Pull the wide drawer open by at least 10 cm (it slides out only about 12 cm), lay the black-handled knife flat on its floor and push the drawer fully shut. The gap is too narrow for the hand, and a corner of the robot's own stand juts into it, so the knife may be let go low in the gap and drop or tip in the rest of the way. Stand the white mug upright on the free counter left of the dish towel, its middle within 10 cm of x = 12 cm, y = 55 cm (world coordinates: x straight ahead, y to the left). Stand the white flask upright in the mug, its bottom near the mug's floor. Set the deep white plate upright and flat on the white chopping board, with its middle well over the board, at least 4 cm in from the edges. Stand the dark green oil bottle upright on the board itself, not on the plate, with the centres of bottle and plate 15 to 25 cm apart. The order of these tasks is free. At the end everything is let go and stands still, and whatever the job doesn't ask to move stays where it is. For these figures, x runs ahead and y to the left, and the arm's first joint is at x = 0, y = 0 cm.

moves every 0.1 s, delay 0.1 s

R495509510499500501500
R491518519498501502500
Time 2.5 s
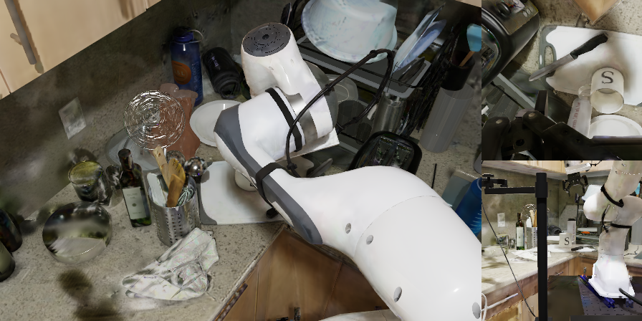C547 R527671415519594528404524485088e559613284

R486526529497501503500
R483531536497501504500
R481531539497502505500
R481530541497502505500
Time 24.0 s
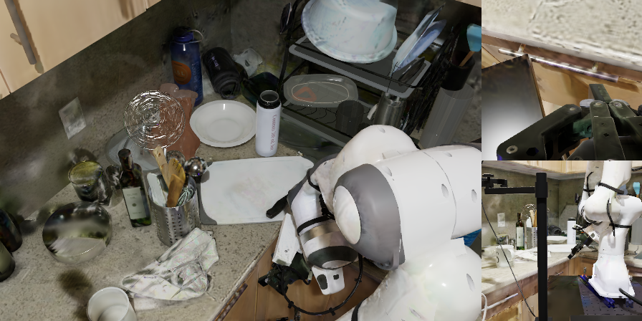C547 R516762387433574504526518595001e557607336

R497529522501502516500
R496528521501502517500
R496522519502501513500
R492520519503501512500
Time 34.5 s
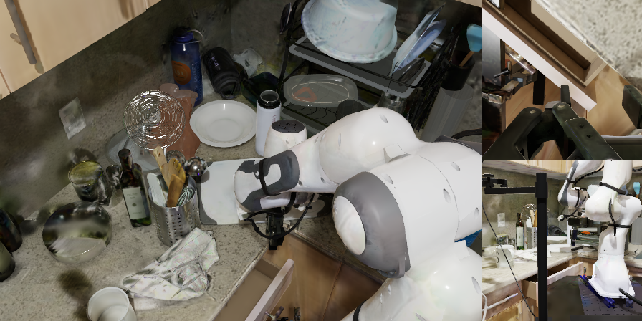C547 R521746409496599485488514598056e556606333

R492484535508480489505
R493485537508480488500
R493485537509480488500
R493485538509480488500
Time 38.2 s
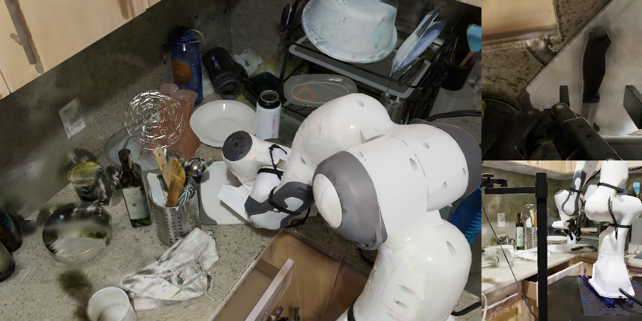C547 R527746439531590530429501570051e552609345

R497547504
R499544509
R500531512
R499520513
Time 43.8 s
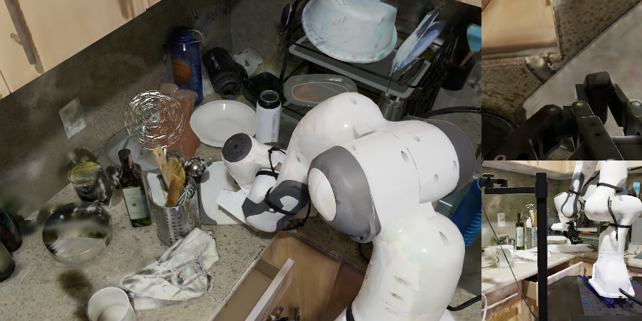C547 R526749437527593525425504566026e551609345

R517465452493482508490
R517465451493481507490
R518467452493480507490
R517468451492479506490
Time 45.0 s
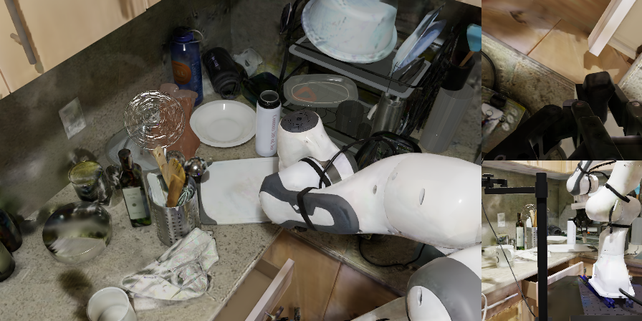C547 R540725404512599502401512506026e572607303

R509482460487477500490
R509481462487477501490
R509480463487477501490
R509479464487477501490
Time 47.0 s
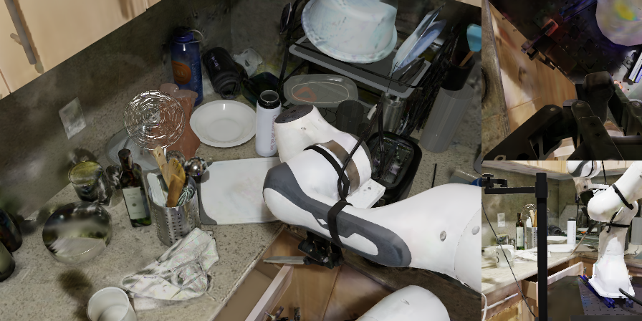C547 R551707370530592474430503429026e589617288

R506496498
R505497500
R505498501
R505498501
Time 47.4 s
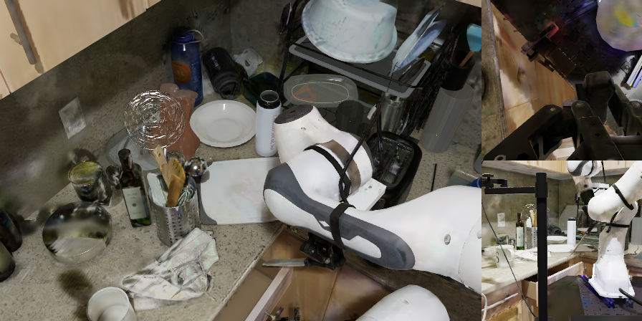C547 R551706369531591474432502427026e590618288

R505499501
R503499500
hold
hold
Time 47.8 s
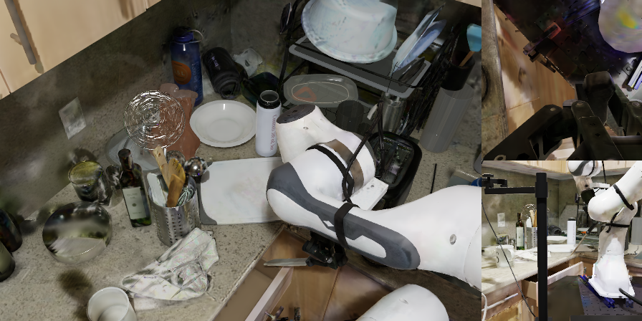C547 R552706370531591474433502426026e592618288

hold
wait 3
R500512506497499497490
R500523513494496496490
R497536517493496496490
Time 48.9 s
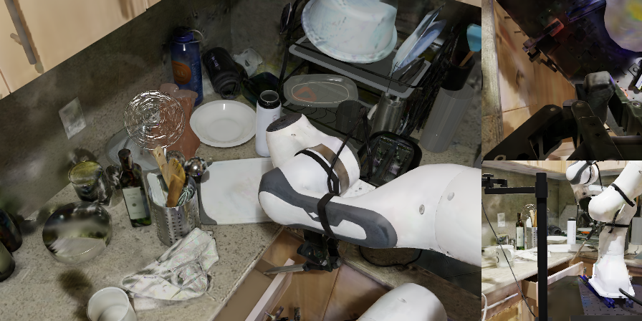C547 R551717374534589470435499424026e586612299

R484552513499501508490
R482551511500502511490
R479551510501503513490
R477550509502503514490
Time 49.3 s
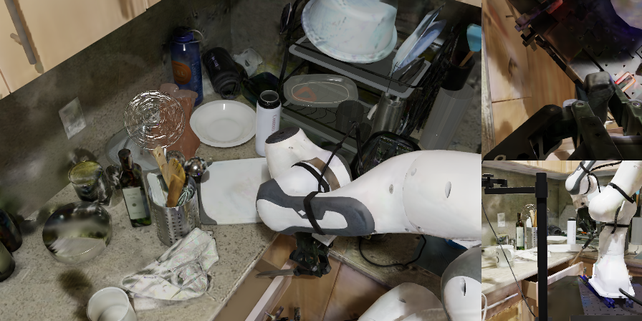C547 R547731377529591469433496425026e580608309

R477550509502503515490
R476549510504502516490
R476548511505502517490
R476548513507502517490
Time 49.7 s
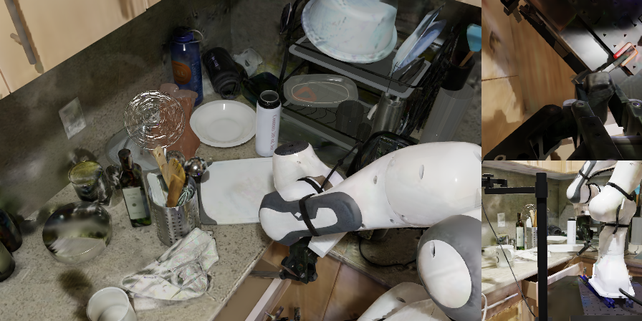C547 R541744380516595472432490427026e576606316

R477547513508501518490
R478545514508501516490
R479543515508500515490
R480539518508500511490
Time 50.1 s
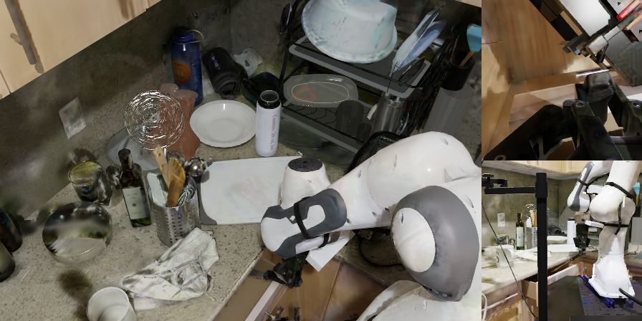C547 R533756383498598478433483428026e570606325

R482536520508499508490
R484531522508498505490
R486527524508498503490
R488523527509498501490
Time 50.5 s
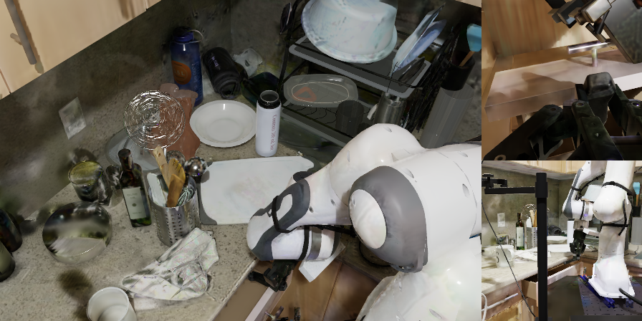C547 R525764385487598482435478427026e559606335

R485519533510498501490
R482517533510498501490
R481516532510498501490
R483515529511498502490
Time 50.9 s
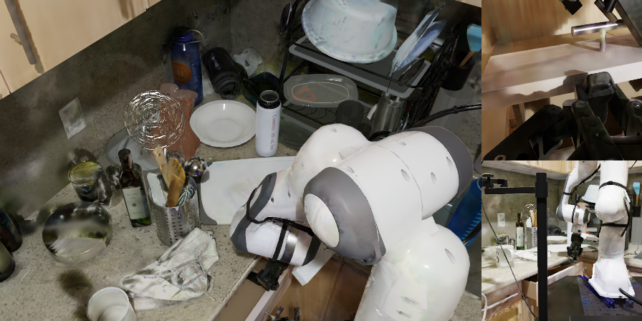C547 R520770389483598487436479426026e546609340

R486514527512498504490
R490514524513498506490
R495513523513499506490
R500515521512499505490
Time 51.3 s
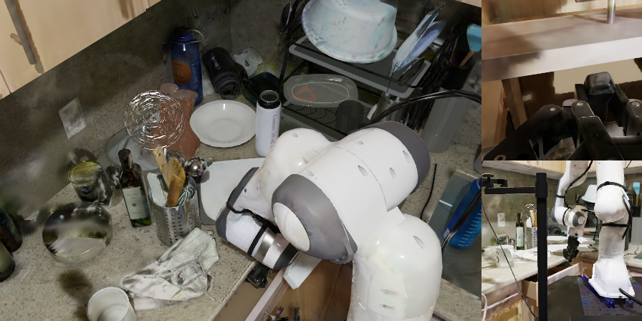C547 R513773393477597495438482423026e537612343

R504518518512499504490
R507522514510499501490
R510525510507499499490
R510524507505499497490
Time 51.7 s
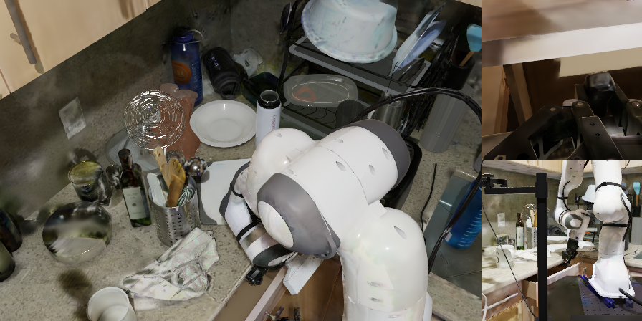C547 R511776397470595505440485421026e532615347

R509523505504499497490
R509521504503500497490
R509519503502500497490e489513517
R508518502502500497490e490512516
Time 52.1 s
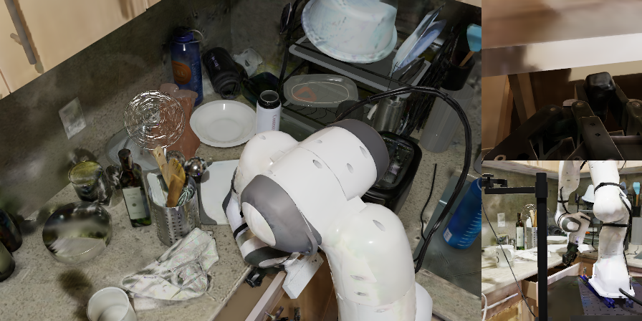C547 R511781399470595508440488421026e527618350

R508517501502500497490
R510516502502500497490
R511513501502500497490
R511510501501500497490
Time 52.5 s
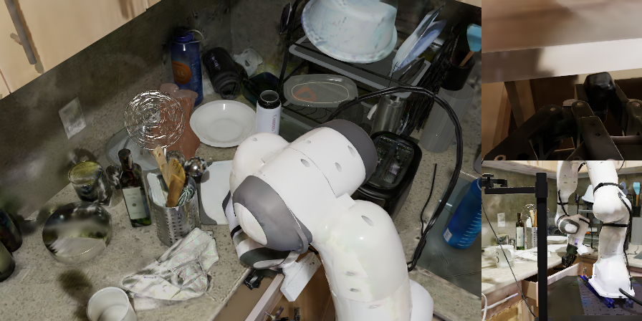C547 R510784399471595510441490420026e525620352

R511508500
R511506499
R511506499500500498518
R511506498500500498518
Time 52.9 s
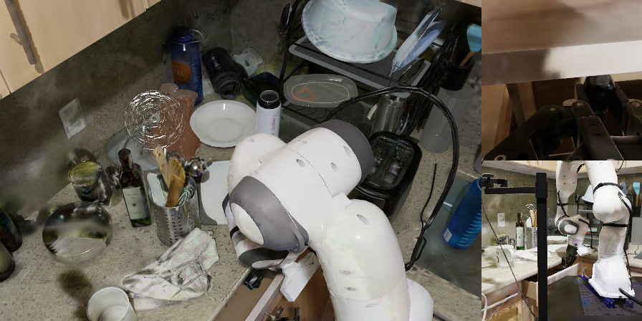C547 R510785399471595510441490420026e524621352

R511506498500501498518
R509505499500501498512
R506503499
R503501499
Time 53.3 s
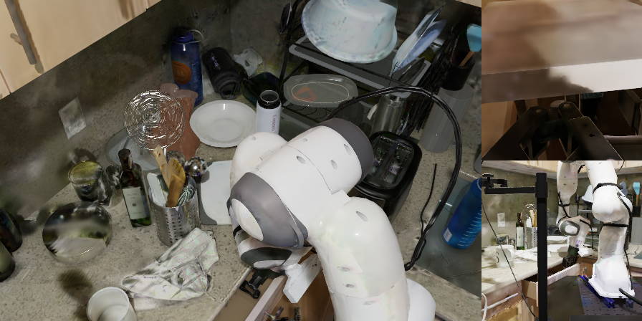C547 R513786399472595510440491420044e524622354

R500499500
hold
R500498501
hold
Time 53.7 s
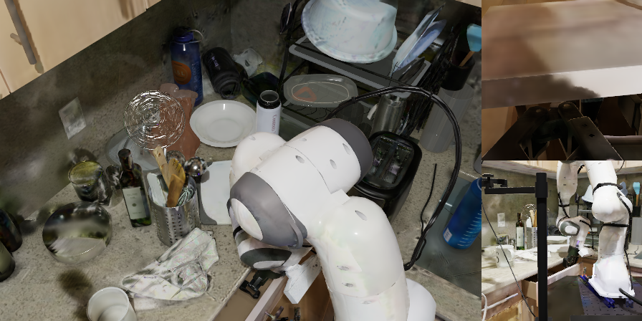C547 R513787399473596510440491420044e524622354

hold
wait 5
R501487498
R504475497
R506464494
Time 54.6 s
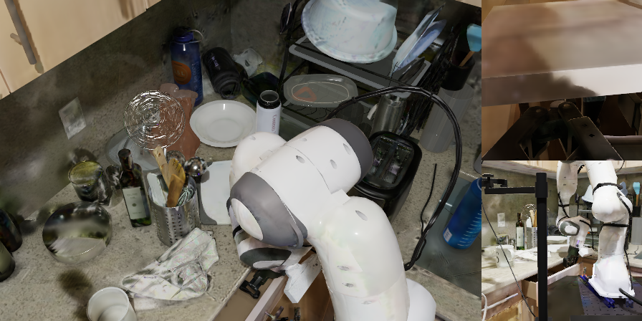C547 R513786399474596511440492420044e525621354

R507455490
R508450486498498504500
R510448482497498506500
R512450481496498508500
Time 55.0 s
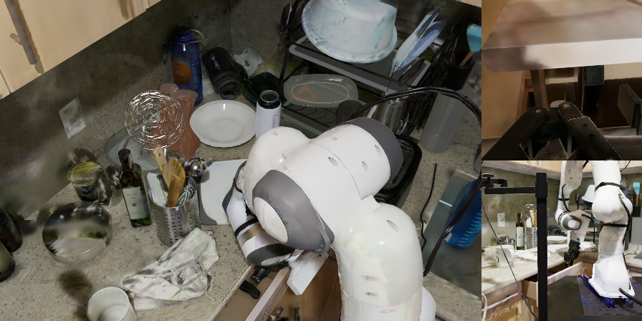C547 R515776400475596510441493420044e534615347

R514452480496498508500
R511465482497499507500
R506478483497499506500
R502490484497500505500
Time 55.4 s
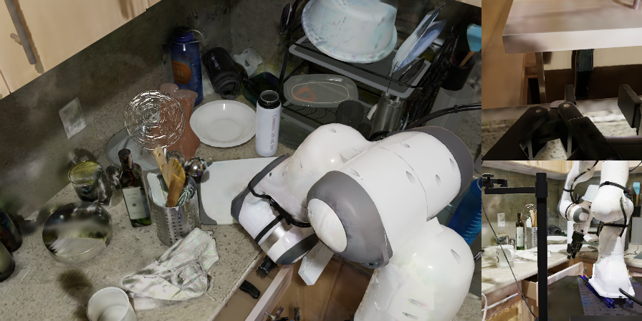C547 R518764398470595509443490419044e549608338

R501497486496500503500
R501501489496500502500
R501502490496499502500
R500501492497499502500
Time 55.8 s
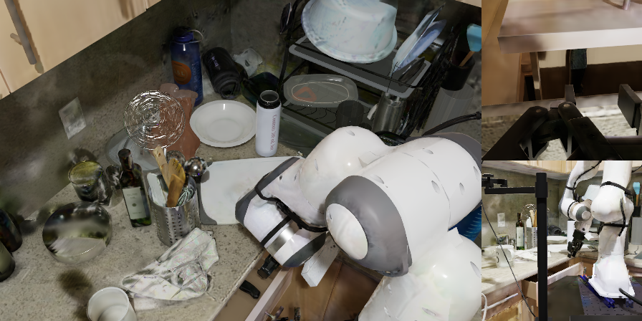C547 R519762396469595508443488419044e553606335

R500500495
R500499498
hold
hold
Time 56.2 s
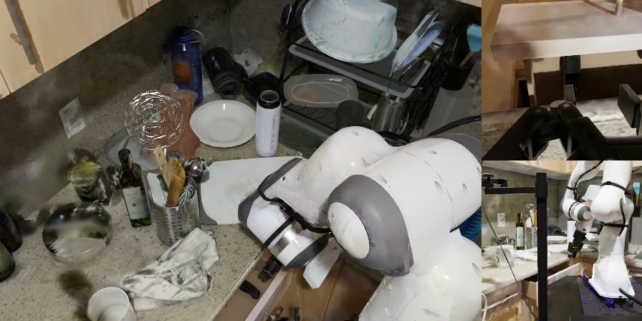C547 R519763395467594506444485419044e554606335

hold
hold
hold
hold
R513504498500501504460
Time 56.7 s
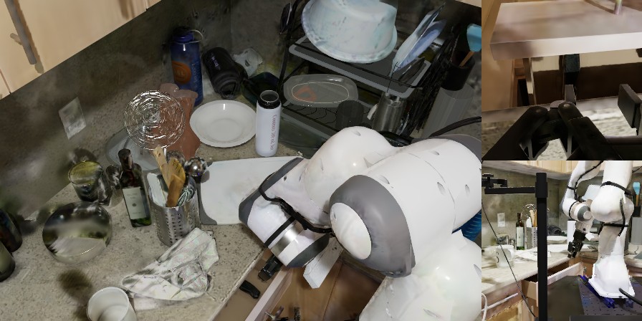C547 R519762395467594506444485419044e555606334

R526507495500503508460
R539511494500504511460
R545513494501504513469
R537523497502503513479
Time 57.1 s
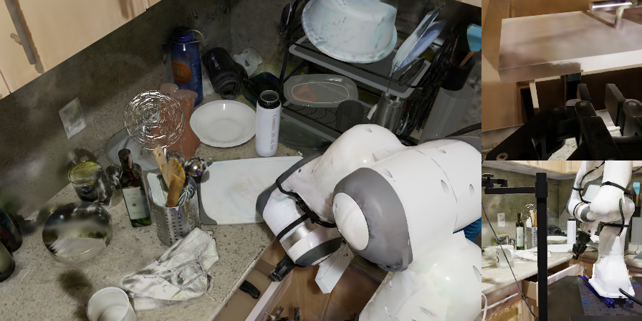C547 R526764393460592505442479421016e556606336

R527533500504502512490
R516545504505500509500
R510555508505498506500
R502554515504498503500
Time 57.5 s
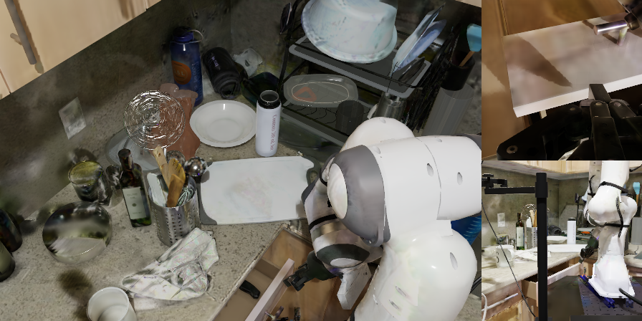C547 R532770390446584509443472423000e555609343

R497552519504497501500
R489542522504497500500
R483534523505498500500
R474527526505498503500
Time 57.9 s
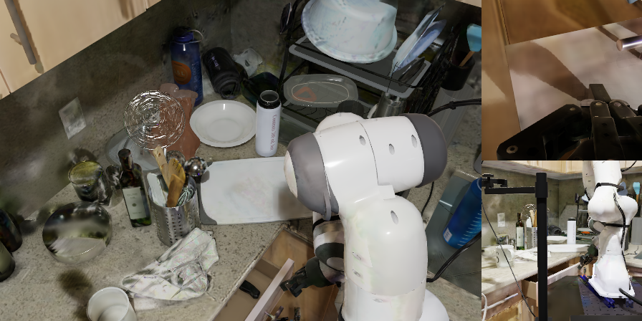C547 R530780393442581511445471421000e544616358

R465523531507498505500
R459522534507498507500
R458523534508498508500
R468521528506498506500
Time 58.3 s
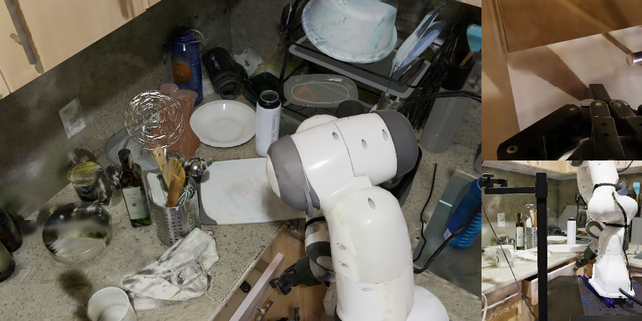C547 R522784398437577513448471420000e538622365

R472522524506498506500
R477523520505498505500
R482521517505498504500
R483521516505498503500
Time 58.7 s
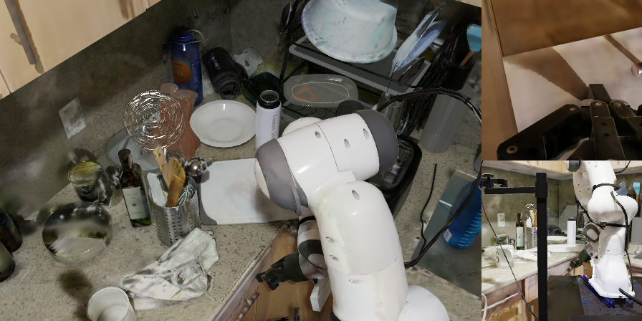C547 R514787403431571514451469418000e534627369

R484519515504498503500
R484518514504499503500e482523514
R484517514504499502500e481522512
R486516512504499501500
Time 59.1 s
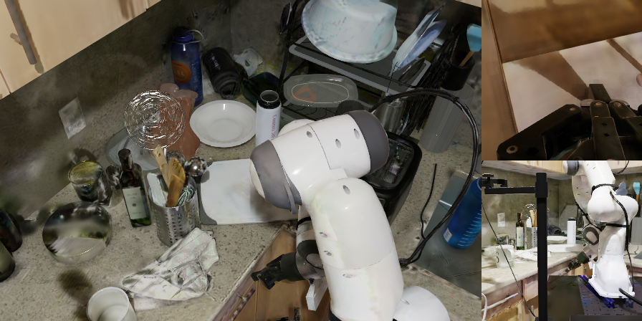C547 R511789405428568515453468417000e533631373

R487515511504499500500
R488514511503499499500
R487513512503499499500
R488513511503499499500e478514501
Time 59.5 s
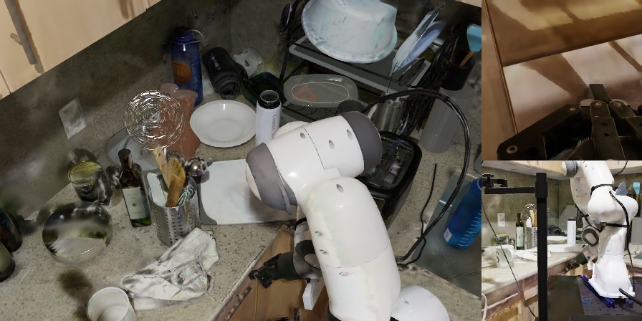C547 R509790406427566515454468417000e531633374

R489512510503499499500e479514501
R490512508503500498500
R492512507
R494511506
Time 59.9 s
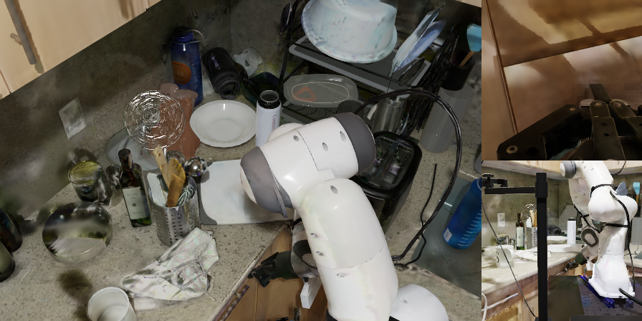C547 R507790408426566515455469416000e529634374

R495511506
R496510505
R497508504
R498504503
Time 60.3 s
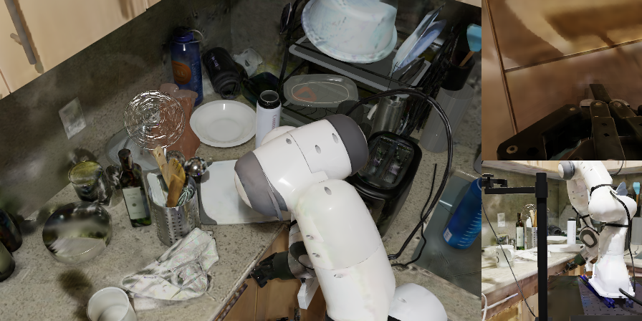C547 R506792408427567516454470417000e526635374

R498501503
R498498503
R498497503
R498496503
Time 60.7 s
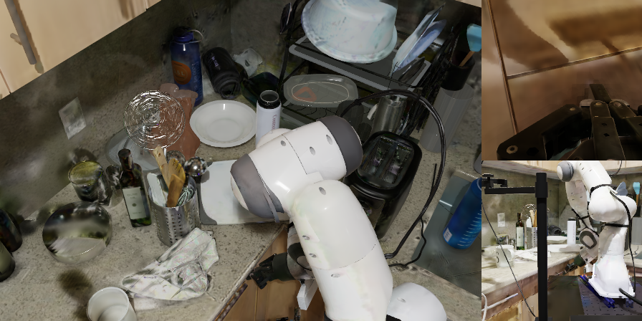C547 R506794408428567516454471416000e525636374

R498496503
R498496503
R498496503
R498496503
R498496503
R505487501
R512478500
R521469496499501499500
R527463489497501496500
R534460478492502491500
R539462468488503486500
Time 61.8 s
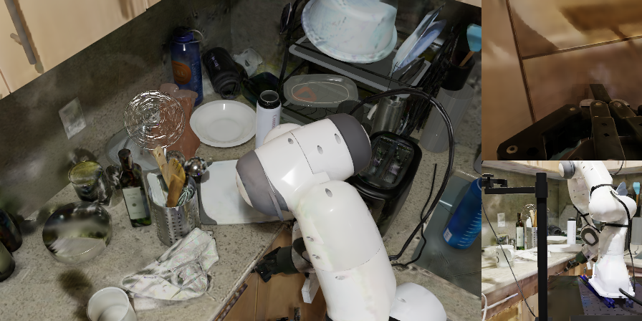C547 R510789412429568518454473416000e528632371

R540461463486504483500
R540460463486505482500
R536454469487508482540
R531449473488510483540
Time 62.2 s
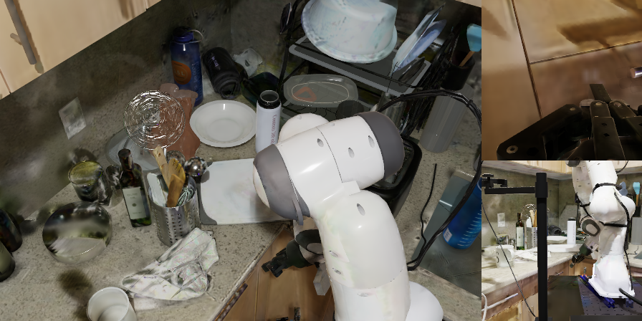C547 R520780407441580512447473420001e535620360

R522446481490511486540
R514446487492511489540
R509450492494511491540
R508455494496511493540
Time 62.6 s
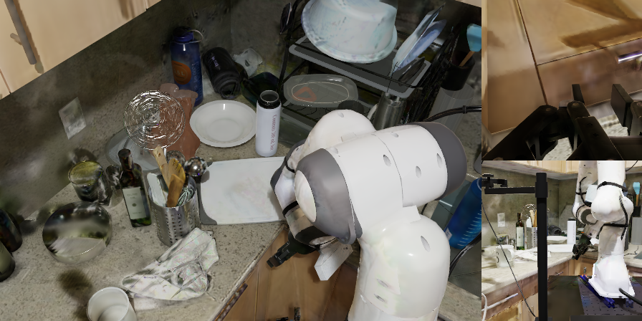C547 R524766406455589507436474428037e549610345

R508460495497510493540
R507464495497510493537
R507463499498510493527
R507462503498511493517
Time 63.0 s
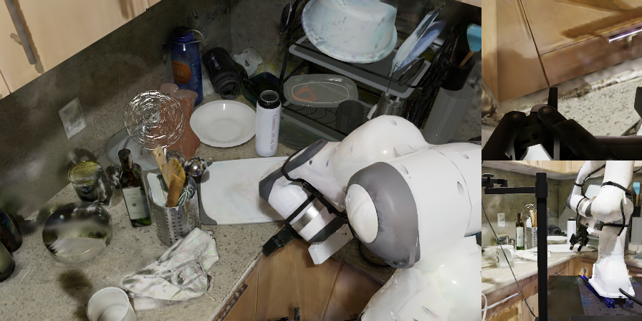C547 R524754408462592506429475434076e561606333

R509459509499511492508
R509458512499511492500
R508459515498511493500
R508460519498511493500
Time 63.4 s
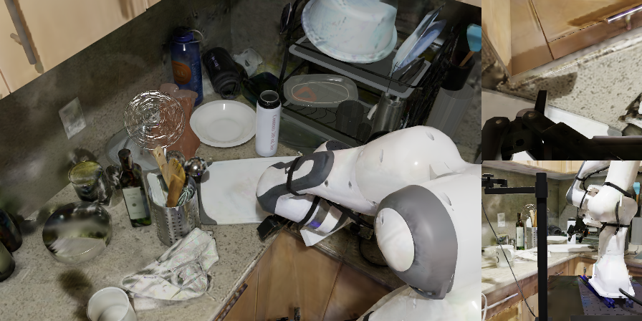C547 R523742413469595509422479441088e567605324

R509464524498510493500
R510467527498509493500
R510472531499508493500
R511474533499507493500
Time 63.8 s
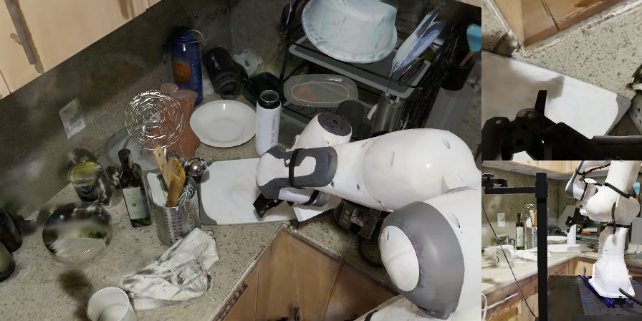C547 R522730421473596511416482448088e567605319

R511478536499506493500
R511481538499506493500
R511483540499506493500
R511484541499506493500
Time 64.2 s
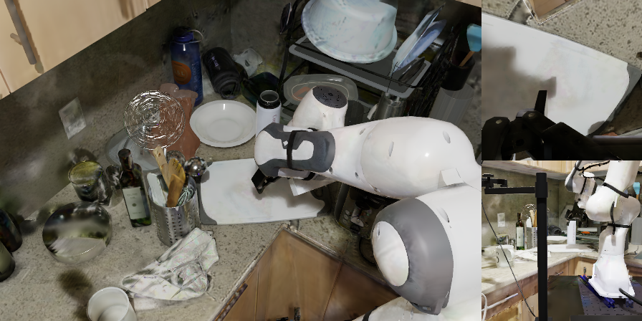C547 R522720432476596514413485452088e565605321

R511484541499506492500
R511483541499506492500
R511483542499507492500
R510483542499507493500
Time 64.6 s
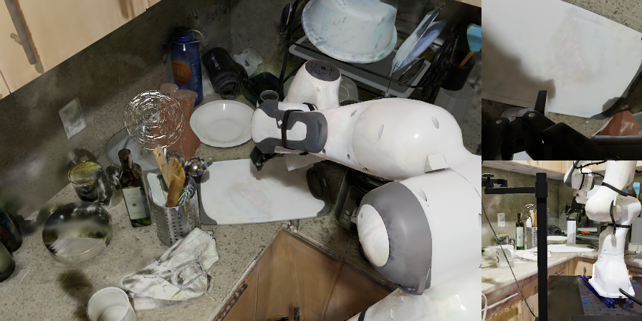C547 R522713444480596517411489456088e562605326

R511483543499507493500
R511483543500506493500
R512484544500506493500
R512485544499506493500
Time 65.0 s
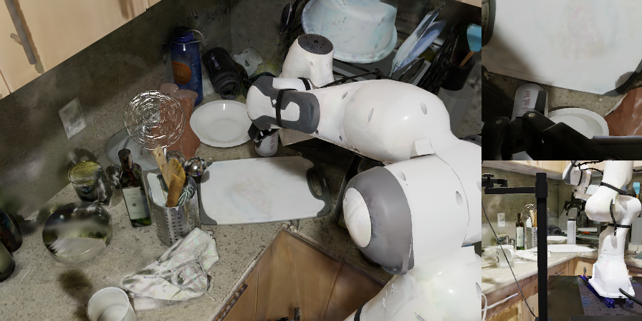C547 R522705456483597520409492460088e559606333

R512487546499507493500
R512489548499507493500
R512492550499507493500
R513494551499506494500
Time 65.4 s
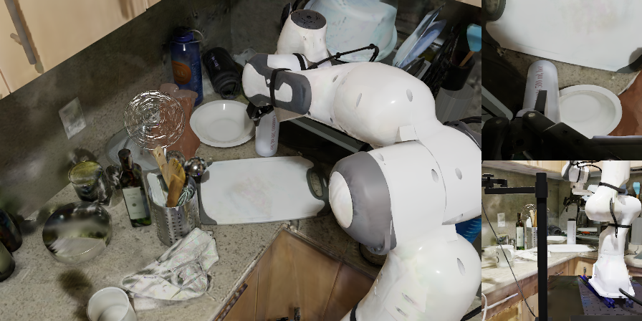C547 R522698468487597522407495464088e556608340

R514497552498506494500
R515498553498506495500
R515502540498505495500
R514504538498505496500
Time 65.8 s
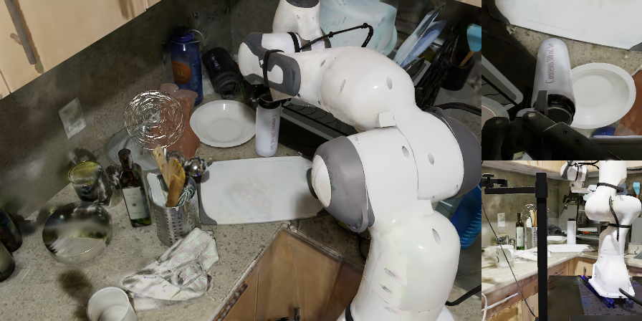C547 R522695481489597523406497467088e553611350

R513505534498505496500
R513504533498505497500
R513505525498504497500
R513506523498504497500
